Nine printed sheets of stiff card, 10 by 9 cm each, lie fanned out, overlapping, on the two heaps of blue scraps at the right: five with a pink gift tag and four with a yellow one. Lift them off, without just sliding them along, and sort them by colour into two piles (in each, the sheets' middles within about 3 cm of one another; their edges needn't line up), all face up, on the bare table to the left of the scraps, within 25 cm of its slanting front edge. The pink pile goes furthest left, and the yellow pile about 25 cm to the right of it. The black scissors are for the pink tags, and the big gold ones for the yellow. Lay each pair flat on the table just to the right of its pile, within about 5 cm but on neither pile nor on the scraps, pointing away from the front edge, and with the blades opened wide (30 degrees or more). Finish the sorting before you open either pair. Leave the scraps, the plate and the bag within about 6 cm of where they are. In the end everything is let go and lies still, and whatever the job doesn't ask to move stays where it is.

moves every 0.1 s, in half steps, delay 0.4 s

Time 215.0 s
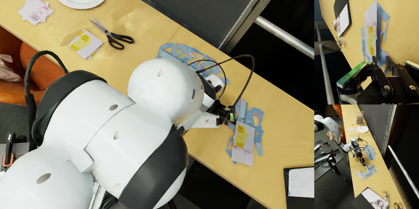C568 R604704313579556475446583516029e501581269

R537510499502494504500
R537510499502494504500
R527510501499492504500
R519510504499492504500
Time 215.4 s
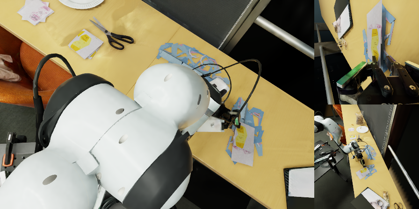C568 R609704310579556475446583517029e503582268

R509508505499492504500
R506508508500492503500
R504506507500494503500
R506506505500494503500
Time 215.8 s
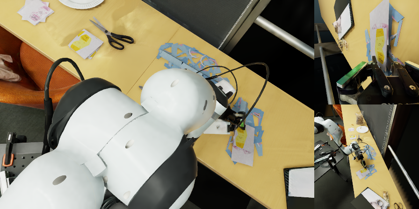C568 R613704309579556475446583517029e505584267

R506506503500494503500
R506504500
R504500498500498503471
R503494500499500501471
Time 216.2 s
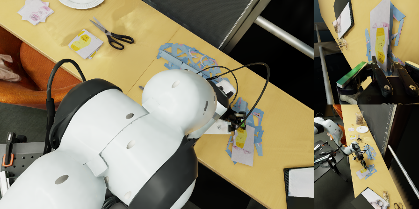C568 R613705310579557476446582517029e505584267

R504472501500500500472
R504454501500500500489
R496434499501502501494
R486420498
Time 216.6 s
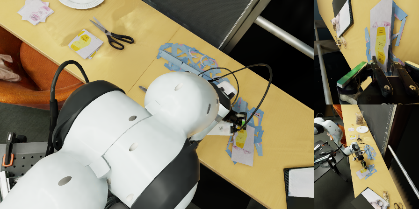C568 R614705310579558478445582515020e506584266

R479408494502504504500
R474398489502504507500
R470422483502506507497
R467450480502506507497
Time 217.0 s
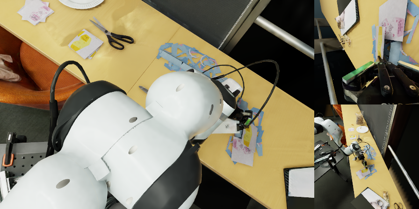C568 R618698311580556479446583514003e506582265

R465476478502506507497
R465494481502506507497
R468496484502506507497
R471494487500506506497
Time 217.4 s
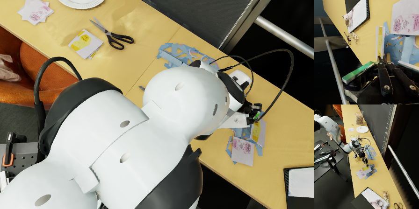C568 R619688313581555480447583514003e504577263

R476490488502506504497
R483486489
R490488490
R497494492
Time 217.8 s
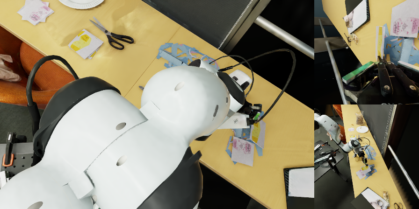C568 R617687311580556479445583514003e503574262

R501500496
R503504500
R506504503
R504504504
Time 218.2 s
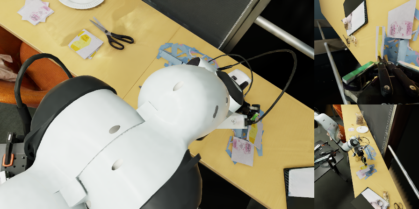C568 R614685310579558479444581516003e502572261

R504504504
R506504505
R506504505
R506504505
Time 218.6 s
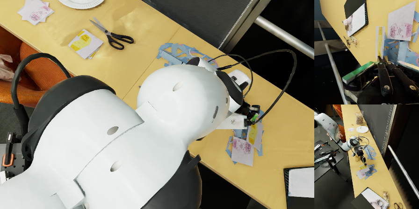C568 R614685310578558478444582516003e502571261

R506504505
R506504505
R478506518500494500497
R451506531500486497497
R426506540500482497497
R411502542501478496497
R401496538503476494497
R399488534504476496497
R396482529504476496497
R395478527506478497497
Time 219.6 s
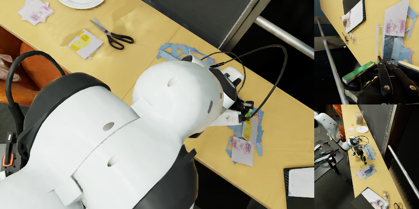C568 R607688316580558482443582511003e499571262

R396478526506478497497
R396480526506478497497
R396480526504476496497
R397480524505478494497
